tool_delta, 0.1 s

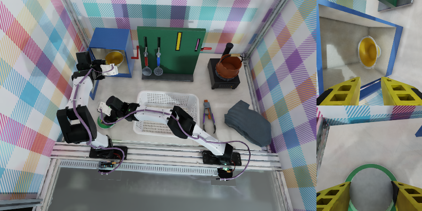R -303 884 389, -78 61 12, 16 1 99, 54. L -285 728 618, 22 60 77, 9 77 -63, 27. Camera 944, 0 89 46, 100 0 0

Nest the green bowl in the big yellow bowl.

R545505419500519498459 L547486438512522470501
